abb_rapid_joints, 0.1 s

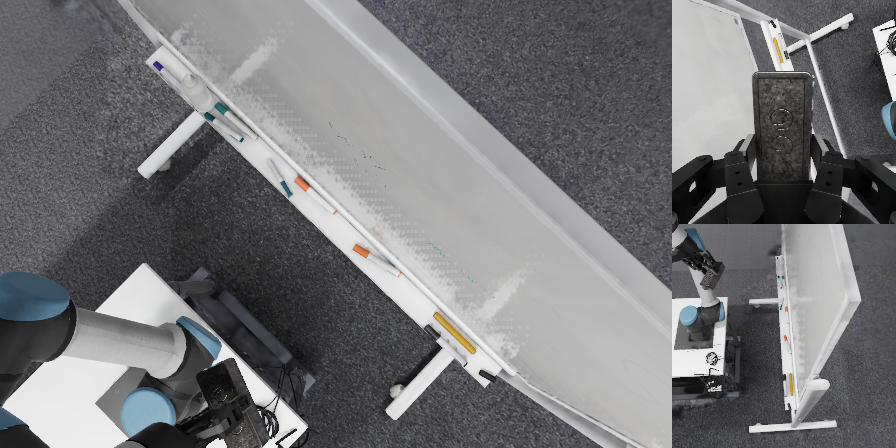R joints -257 -121 63 -49 -66 38, 263 -95 676, 46 -16 -87, -81 32 -49, 49. Camera 510 -68 1471, 5 5 -100, 69 -72 0
MoveAbsJ [-257.0,-120.9,63.5,-49.2,-65.6,37.8], vmax, fine, tool0;
g_MoveTo 48.9;

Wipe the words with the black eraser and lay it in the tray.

MoveAbsJ [-246.0,-126.3,76.3,-69.9,-58.7,50.9], vmax, fine, tool0;
g_MoveTo 9.0;
